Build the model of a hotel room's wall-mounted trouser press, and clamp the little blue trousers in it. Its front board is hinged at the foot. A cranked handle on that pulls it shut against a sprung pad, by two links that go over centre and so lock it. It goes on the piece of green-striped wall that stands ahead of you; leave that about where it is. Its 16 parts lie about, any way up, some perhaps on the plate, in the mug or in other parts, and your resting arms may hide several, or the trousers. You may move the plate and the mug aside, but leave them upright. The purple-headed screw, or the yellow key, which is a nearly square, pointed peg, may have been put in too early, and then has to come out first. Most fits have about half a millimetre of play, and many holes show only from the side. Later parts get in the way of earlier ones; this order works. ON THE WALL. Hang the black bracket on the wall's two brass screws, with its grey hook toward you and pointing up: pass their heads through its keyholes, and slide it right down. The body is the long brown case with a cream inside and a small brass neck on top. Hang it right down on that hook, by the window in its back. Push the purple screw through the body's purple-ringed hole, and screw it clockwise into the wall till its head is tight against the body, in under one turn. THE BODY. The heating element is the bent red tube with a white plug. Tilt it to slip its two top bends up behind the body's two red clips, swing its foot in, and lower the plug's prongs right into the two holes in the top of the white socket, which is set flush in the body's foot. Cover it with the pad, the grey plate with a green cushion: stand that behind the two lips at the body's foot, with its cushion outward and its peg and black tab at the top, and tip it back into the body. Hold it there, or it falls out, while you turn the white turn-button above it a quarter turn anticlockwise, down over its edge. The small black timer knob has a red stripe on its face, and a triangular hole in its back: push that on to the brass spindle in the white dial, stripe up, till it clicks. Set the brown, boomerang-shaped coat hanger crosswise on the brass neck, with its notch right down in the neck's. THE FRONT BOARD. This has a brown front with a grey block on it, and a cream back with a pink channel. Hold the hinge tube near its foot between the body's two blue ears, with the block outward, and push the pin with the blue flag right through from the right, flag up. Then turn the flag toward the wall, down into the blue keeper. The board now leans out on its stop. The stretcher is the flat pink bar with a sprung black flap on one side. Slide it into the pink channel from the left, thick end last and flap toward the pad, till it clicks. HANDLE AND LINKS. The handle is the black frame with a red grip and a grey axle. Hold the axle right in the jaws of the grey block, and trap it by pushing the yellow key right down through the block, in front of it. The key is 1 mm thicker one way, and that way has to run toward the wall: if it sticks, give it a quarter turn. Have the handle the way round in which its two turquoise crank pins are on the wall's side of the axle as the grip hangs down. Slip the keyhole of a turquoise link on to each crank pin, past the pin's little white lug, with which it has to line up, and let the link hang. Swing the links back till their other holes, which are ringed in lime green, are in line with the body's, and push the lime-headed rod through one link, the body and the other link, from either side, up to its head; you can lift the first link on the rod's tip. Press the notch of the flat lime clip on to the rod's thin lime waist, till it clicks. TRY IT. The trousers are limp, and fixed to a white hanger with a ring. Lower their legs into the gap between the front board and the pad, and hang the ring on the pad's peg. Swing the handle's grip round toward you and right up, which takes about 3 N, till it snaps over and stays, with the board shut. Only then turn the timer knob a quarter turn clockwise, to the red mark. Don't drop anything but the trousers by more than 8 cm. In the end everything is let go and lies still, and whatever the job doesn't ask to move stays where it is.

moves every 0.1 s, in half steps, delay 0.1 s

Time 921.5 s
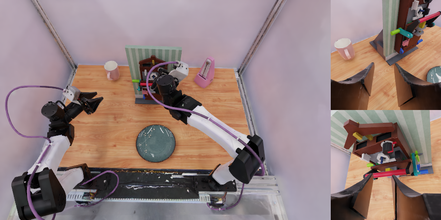C560 R498651376487527595587549498034 L429665365561496579579501439038

R503472478503504486500
R503470482503504490500
R503472488504504496500
R504474494
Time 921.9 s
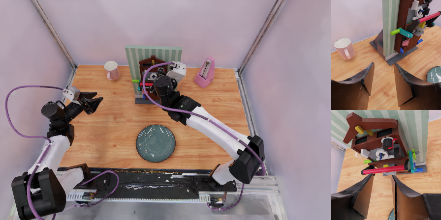C560 R498651373488529595590543498034 L429665365561496579579501439038

R502478496
R502476496
R500474496506502502500
R500476496
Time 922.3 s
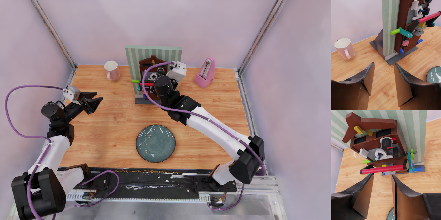C560 R499650373490529595591541497034 L429665365561496579579501439038

R498484496
R498490498
R498496502
hold
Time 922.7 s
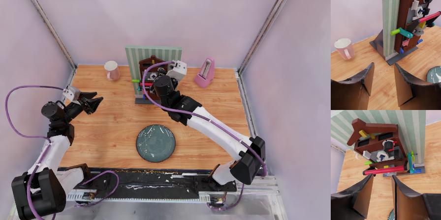C560 R499648372490527596591542498034 L429665365561496579579501439038

hold
hold
hold
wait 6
R498504500
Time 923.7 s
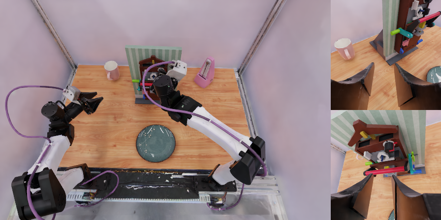C560 R499647372490526596591542498034 L429665365561496579579501439038

R498504500
R500504500
R500506500
R500506500
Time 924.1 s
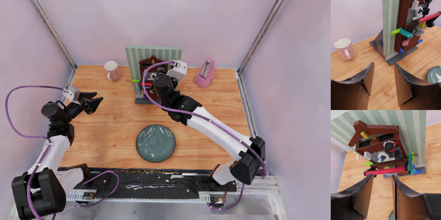C560 R498647372490526596591542498034 L429665365561496579579501439038

R500506500
R500506500
R500506500
R500506500
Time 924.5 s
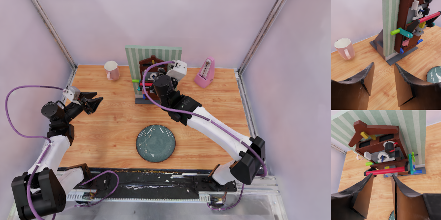C560 R498647372490526596590543498034 L429665365561496579579501439038

R500506500
R500504500
R500506500
R500506500
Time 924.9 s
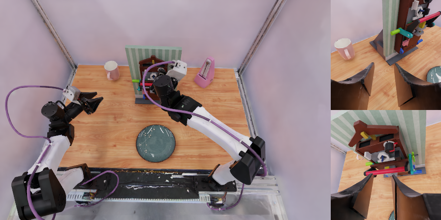C560 R498647372490526596590543498034 L429665365561496579579501439038

R500504500
R500504500
R500504500
done
